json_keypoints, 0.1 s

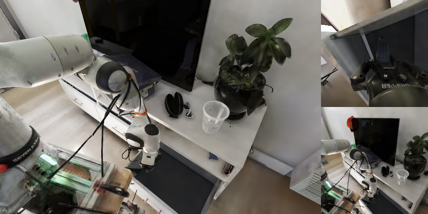R 278 -288 222, -9 2 -100, 81 -58 -9, 52. Camera -113 -480 1203, 65 22 -72, 32 -95 0
{"arm": {"points": [288.9, -290.1, 341.2, 248.6, -266.5, 225.0, 306.6, -308.6, 218.6]}}

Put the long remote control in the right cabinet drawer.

{"arm": {"points": [294.1, -292.0, 323.1, 270.3, -280.8, 204.9, 296.9, -298.4, 202.3]}}
